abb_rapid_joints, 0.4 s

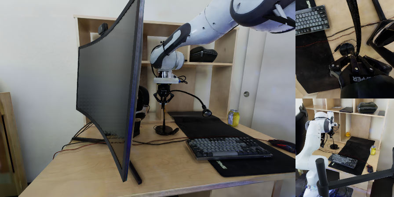R joints 17 46 -3 -67 5 111 30, 719 204 183, -4 3 -100, 31 95 2, 8. Camera 21 417 362, 97 -16 -17, -16 -99 1
MoveAbsJ [17.1,45.5,-3.1,-67.2,4.8,111.2,30.0], vmax, fine, tool0;
g_MoveTo 7.9;

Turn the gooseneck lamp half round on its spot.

MoveAbsJ [16.9,45.2,-3.0,-68.1,4.2,111.5,29.6], vmax, fine, tool0;
g_MoveTo 47.8;
